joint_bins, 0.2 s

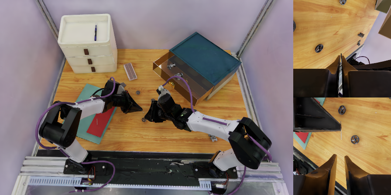R joints 49 84 45 1 -3 44, 232 13 98, 46 63 -63, 29 -78 -56, 16. L joints -22 94 45 0 36 -60, 286 58 79, 28 -74 -61, 28 -54 79, 1. Camera -164 1 957, 51 2 -86, 3 -100 -1

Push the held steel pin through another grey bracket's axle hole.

128 128 128 128 128 128 47 125 127 125 132 127 125 0
